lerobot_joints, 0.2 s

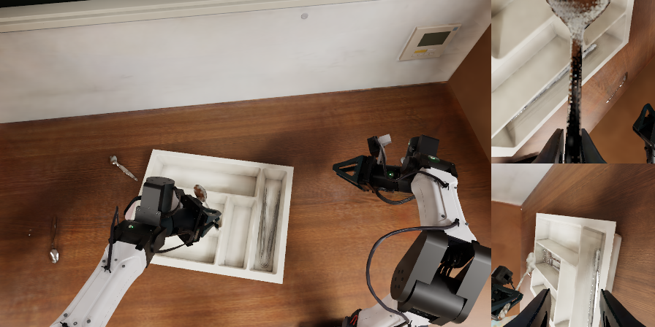R joints -27 103 76 -55 -62 -7, 382 -275 180, 46 76 -46, 0 -52 -86, 34. L joints -19 83 54 -25 35 -77, 306 44 156, 26 -70 -67, 63 -40 66, 11. Camera 59 -16 917, 45 -3 -89, -10 -99 -2
{"right_j1.pos": -26.9, "right_j2.pos": 103.4, "right_j3.pos": 76.3, "right_j4.pos": -54.8, "right_j5.pos": -62.4, "right_j6.pos": -7.2, "right_grip.pos": 36, "left_j1.pos": -19.0, "left_j2.pos": 82.5, "left_j3.pos": 53.9, "left_j4.pos": -25.3, "left_j5.pos": 35.2, "left_j6.pos": -77.2, "left_grip.pos": 12}

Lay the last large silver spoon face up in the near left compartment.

{"right_j1.pos": -30.3, "right_j2.pos": 105.5, "right_j3.pos": 81.0, "right_j4.pos": -57.7, "right_j5.pos": -51.1, "right_j6.pos": -17.6, "right_grip.pos": 37, "left_j1.pos": -20.7, "left_j2.pos": 80.2, "left_j3.pos": 56.0, "left_j4.pos": -30.5, "left_j5.pos": 25.7, "left_j6.pos": -79.7, "left_grip.pos": 0}
